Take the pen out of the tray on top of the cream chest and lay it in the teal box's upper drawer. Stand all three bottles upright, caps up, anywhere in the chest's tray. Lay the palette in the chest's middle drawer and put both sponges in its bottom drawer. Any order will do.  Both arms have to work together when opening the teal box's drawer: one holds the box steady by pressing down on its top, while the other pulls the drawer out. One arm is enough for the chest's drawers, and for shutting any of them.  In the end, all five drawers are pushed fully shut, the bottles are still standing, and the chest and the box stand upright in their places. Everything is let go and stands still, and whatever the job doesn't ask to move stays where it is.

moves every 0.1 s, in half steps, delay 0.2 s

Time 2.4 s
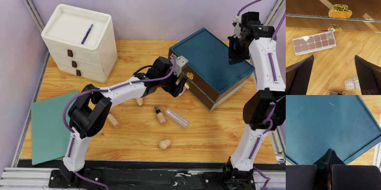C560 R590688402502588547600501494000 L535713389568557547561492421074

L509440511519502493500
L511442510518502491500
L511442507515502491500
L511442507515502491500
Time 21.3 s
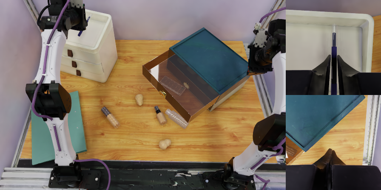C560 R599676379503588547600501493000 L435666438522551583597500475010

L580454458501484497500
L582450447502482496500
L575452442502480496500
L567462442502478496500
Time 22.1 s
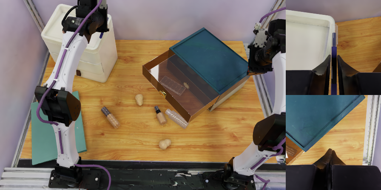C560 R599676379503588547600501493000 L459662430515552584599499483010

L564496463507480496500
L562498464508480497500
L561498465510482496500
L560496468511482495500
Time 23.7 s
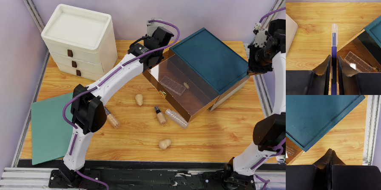C560 R599676379503588547600501493000 L509683413502553585600499498010

L560538475501484502500
L550556474499486506500
L543564478499486506500
L524574485499488506500
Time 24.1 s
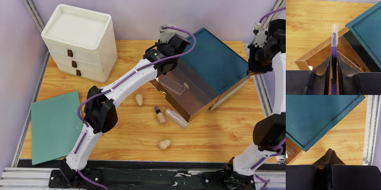C560 R599676379503588547600501493000 L522687411501550586600496501010

L510574494499488506500
L503570501502490503500
L500570504502492503500
L499564503502492503500
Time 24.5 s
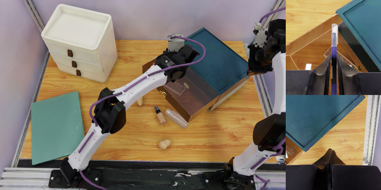C560 R599676379503588547600501493000 L528697409499552585600497504010

L501554502502494503500
L500546500504494502500
L499544498502494503500
L498544497502494503500
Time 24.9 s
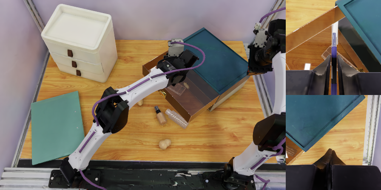C560 R599676379503588547600501493000 L529704410498552586600497505010

L497536495500496504500
L493536493501496506500
L492536491501496506500
L492538491500496507500
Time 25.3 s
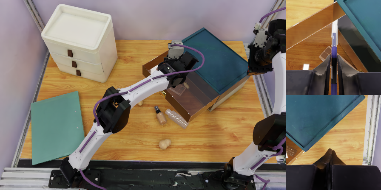C560 R599676379503588547600501493000 L530708410498551586600496505010

L492534491500496507500
L495528492500496504500
L494526490501496506500
L491528489500496507500
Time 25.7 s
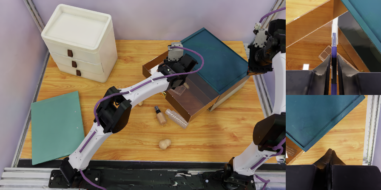C560 R599676379503588547600501493000 L530711411498551586600496505010

L491526489500496507500
L491522489500496507500
L489522490500496507500
L488522489498496508500
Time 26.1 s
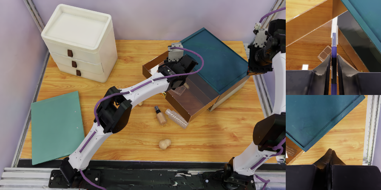C560 R599676379503588547600501493000 L530711411498551586600495505010

L491520489499496506500
L494508494
L496504498
hold
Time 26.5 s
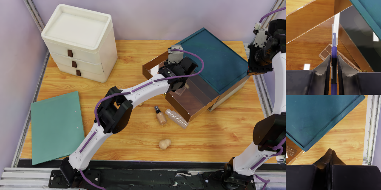C560 R599676379503588547600501493000 L529714409496551586600498506010

L498496501
hold
hold
hold
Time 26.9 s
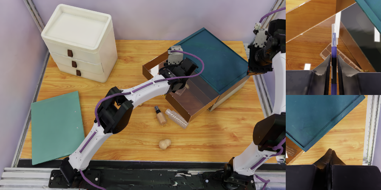C560 R599676379503588547600501493000 L529714409495551586600498507010

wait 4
L498498501500500500516
L500498500500500500516
L500498500500500500514
hold
hold
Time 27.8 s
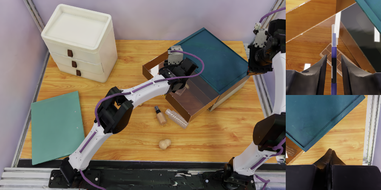C560 R599676379503588547600501493000 L529714409495551586600498507024

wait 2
L490474495
L478450488
L471422483
L467394481
L466374479503502498500
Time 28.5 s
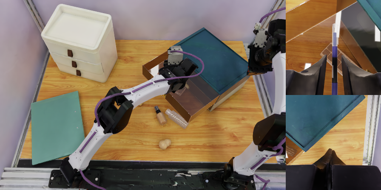C560 R599676379503588547600501493000 L528714408494552586600499507025

L461370475503504498500
L453384463503508498500
L444402452502514499500
L436428439499520503500
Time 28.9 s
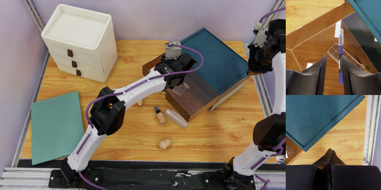C560 R599676379503588547600501493000 L524701405495551586600498507025

L443438439500524500500
L453456440501534497494
L459470441504540495494
L471500445504550495489
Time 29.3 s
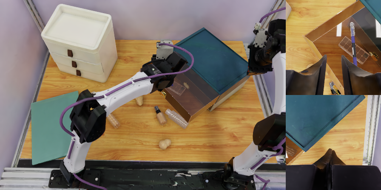C560 R599676379503588547600501493000 L514692395499552585600501501025

L481520455506558494492
L498540473506560491491
L510552482509562492495
L521556489510564489495
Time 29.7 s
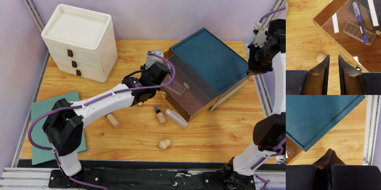C560 R599676379503588547600501493000 L505696384515554582598502481013

L526554489511564488500
L536542497513562487495
L545530505515560486495
L566502523515546486500
